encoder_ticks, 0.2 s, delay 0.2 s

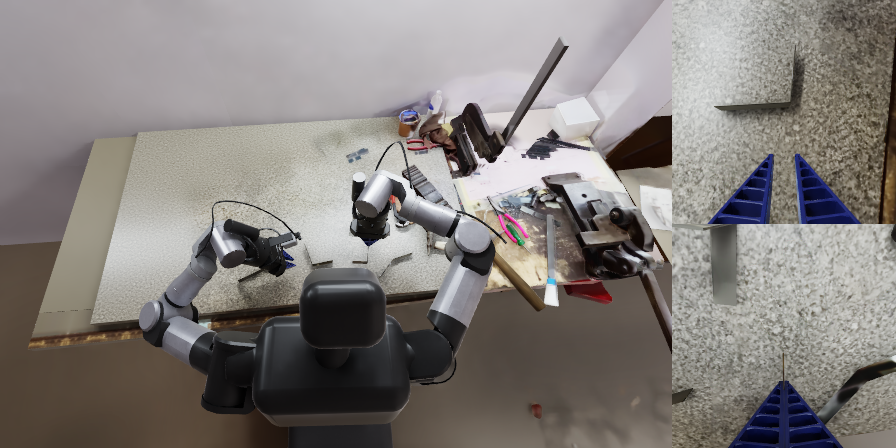R joints -98 -55 72 -91 -102 91 -23, 386 -128 68, 0 1 -100, -11 -99 -1, 2. L joints -35 58 -8 -126 88 89 106, 328 122 69, 13 -56 -82, -96 -28 4, 20. Camera -91 -14 1120, 47 -1 -88, -3 -100 -1
932,1426,2867,1014,892,3083,1784,2,1650,2710,1953,614,3047,3055,3258,20

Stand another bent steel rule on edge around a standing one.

903,1491,2887,1013,888,3035,2226,0,1468,2846,1806,657,3083,3206,3148,22
